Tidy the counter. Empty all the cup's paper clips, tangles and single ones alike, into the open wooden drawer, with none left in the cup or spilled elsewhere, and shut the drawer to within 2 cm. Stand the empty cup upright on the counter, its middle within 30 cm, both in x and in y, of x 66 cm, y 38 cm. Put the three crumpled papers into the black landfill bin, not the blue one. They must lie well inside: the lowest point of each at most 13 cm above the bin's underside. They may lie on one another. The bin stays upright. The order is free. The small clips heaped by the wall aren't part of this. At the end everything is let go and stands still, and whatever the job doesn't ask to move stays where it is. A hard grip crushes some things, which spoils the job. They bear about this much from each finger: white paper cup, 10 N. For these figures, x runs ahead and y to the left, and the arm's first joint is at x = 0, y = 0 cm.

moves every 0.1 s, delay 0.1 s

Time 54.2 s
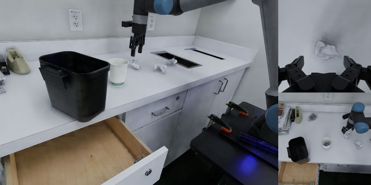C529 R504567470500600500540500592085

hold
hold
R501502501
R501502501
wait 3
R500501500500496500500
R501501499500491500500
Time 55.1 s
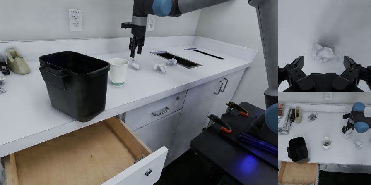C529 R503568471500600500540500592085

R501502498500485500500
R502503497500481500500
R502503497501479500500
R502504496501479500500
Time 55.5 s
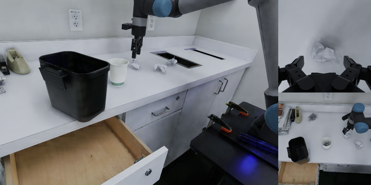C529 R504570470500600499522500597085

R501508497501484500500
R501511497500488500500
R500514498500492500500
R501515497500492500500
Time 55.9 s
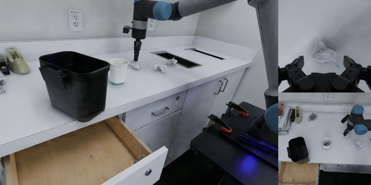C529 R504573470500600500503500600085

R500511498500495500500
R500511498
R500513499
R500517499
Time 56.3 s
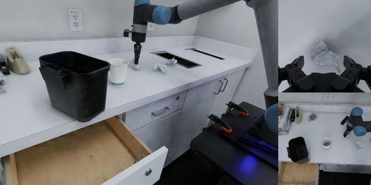C529 R504577470500600500498500600085

R500516498
R500510499500500500460
R500505498500500500460
R500501499500500500460
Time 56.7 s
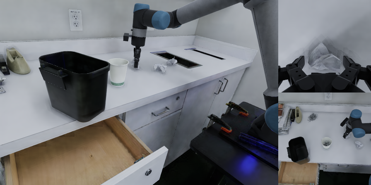C529 R504582470500600500498500600075

R500501498500500500460
R500501498500500500460
R500501498500500500460
R500500499500500500460
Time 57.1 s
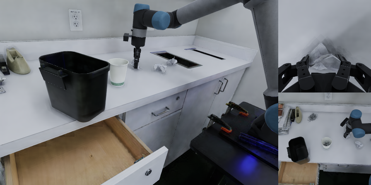C529 R504582470500600500498500600056

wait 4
R500489497
R499478496500499500490
R493464483500495500490
R487458472500492500490
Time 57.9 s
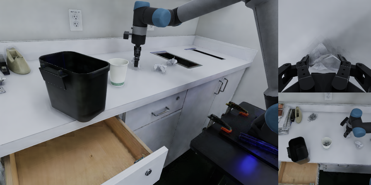C529 R504578468500600500497500600056

R482457460500489500490
R481460457500489501490
R480462453501488501490
R479462452501487501490
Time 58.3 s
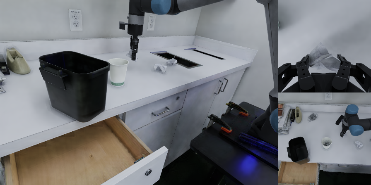C529 R499565455501600499485501599056

R479462452501487501490
R479462453500487501490
R480462453500488501490
R479463453501487500490
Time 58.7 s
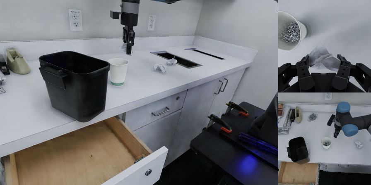C529 R491554438500600499470501595056

R480463453501488501490
R480464454501488501490
R485470462500490501490
R488475470500492500490
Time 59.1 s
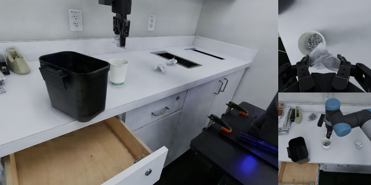C529 R484542422500600500456500590056

R494486484500495500490
R496493493
R499498499
R500498499
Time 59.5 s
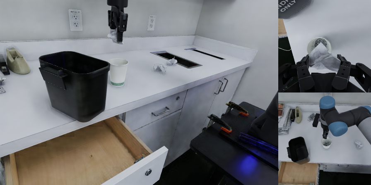C529 R482538417500600500451501587056

hold
hold
R500498499
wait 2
R490497486500496500490
R468495449500484500490
R445493402500470500490
R438494366500461500490
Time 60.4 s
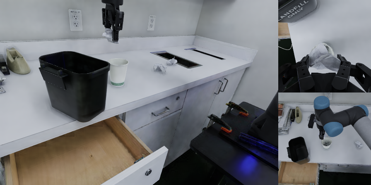C529 R475536406500600500441500581056

R461498407500474500490
R474500415500477500490
R485502439500484500490
R487501448500486500490
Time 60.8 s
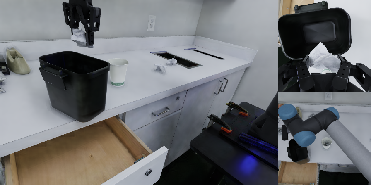C529 R460534370500600500417500555056

R497504487500497499490
R499504500
R499504501
R499504501
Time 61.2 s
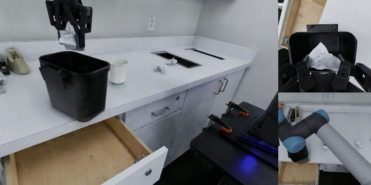C529 R458534362500600500413500549056

R500504501
R500503501
R500502501
hold
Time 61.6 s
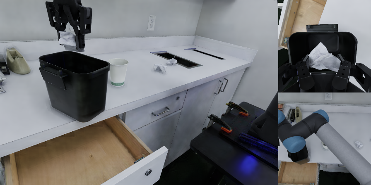C529 R458534362500600500413500549056

hold
hold
R498513501
R493544503
R491581505
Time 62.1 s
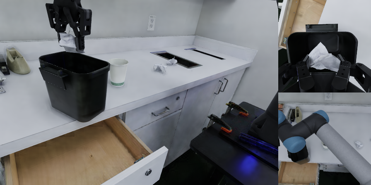C529 R457537362500600500413500549056

R495604506
R502601505
R505573503500499500490
R504535501
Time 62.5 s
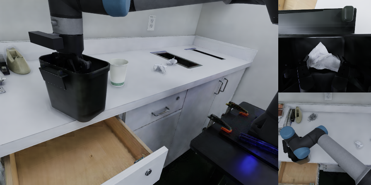C529 R456571364500600500413500549055

R501509500
hold
hold
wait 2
R500500500500500500517
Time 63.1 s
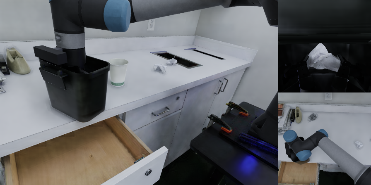C529 R457576364500600500413500549055

R500500500500500500517
R500500500500500500517
R500500500500500500511
hold
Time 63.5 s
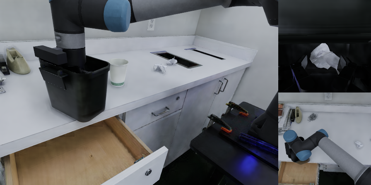C529 R457576364500600500413500549072

hold
hold
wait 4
R500489500
R500478500
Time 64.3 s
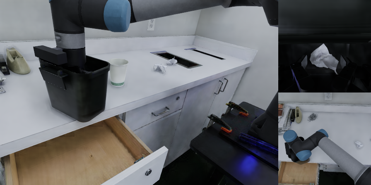C529 R457576364500600500413500549072

R500460500
R500449500
R499440500
R499438500
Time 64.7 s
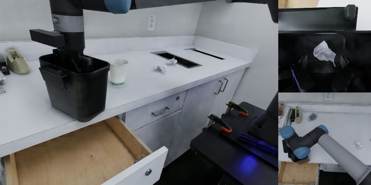C529 R457564364501600500413501549072

R499438500500500501513
R500439500500500501513
R500450500500500501512
R500460500
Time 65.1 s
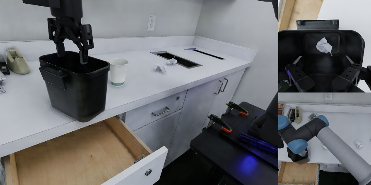C529 R457544364501600500413501549085

R500477500
R500488500
R500497500
R500497500
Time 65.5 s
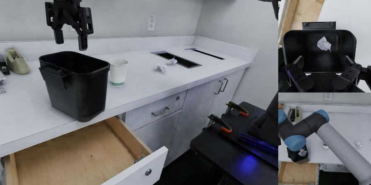C529 R457536364501600500413501549085

R500497500
R500497500
R500497500
R501497500
R501498500
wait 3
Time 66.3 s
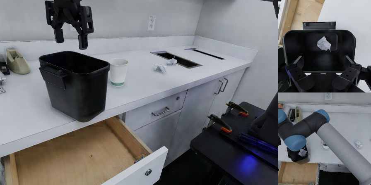C529 R457536364500600500413500549085

R501501508500502500500
R505505529500507500500
R512511560500516500500
R524517590500524500500
R538523612500531500500
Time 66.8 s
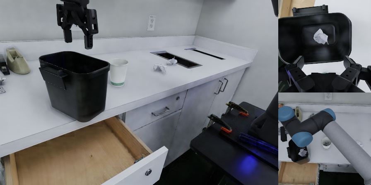C529 R460538378500600500419500559085

R554527624500536500500
R570531628500540500500
R585534624500543500500
R598536614500543500500
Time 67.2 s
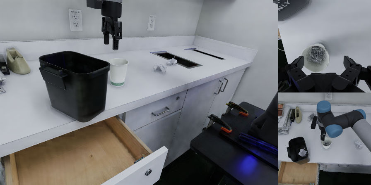C529 R480548422500600500453500589085

R604537598500542500500
R605535579500539500500
R598532559500536500500
R585527542500530500500
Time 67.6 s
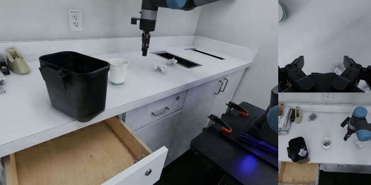C529 R518561456500600500503500600085

R565521527500523500500
R541514515500514500500
R518507505500506500500
R505502501
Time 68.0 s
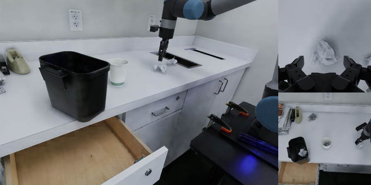C529 R539568466500600500529500596085

hold
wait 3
R500501499500497500500
R500502499500493500500
R501502499500486500500
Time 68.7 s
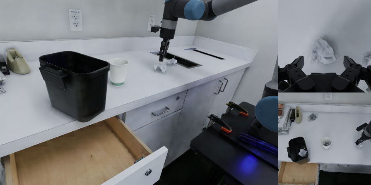C529 R540568466500600500528500596085

R502503498500482500500
R502504498500480500500
R502505498500480500500
R502506499500480500500
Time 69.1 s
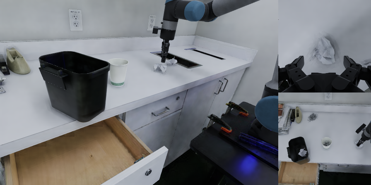C529 R541569465500600500507500600085

R502508499500480500500
R502512499500485500500
R501516499500490499500
R501519499500494499500
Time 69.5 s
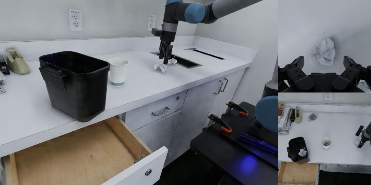C529 R541572465499600500485500599085

R501519500500494499500
R501514500499496500500
R501514500
R500516500
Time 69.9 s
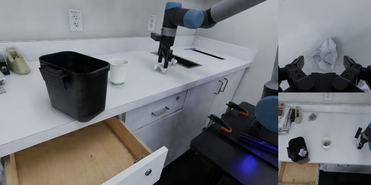C529 R541576465500600500479500598085

R500520499
R500517500
R501511499500500499460
R500505500500500499460
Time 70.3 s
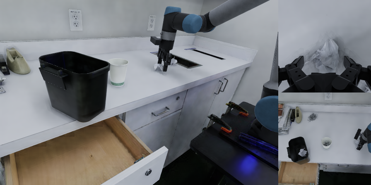C529 R541581465500600500479500598084

R501503499500500500460
R500503499499500500460
R500503499499500500460
R500502500500500499460
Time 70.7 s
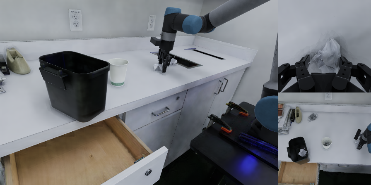C529 R542582465500600500479500598060

R500502500500500500460
hold
hold
hold
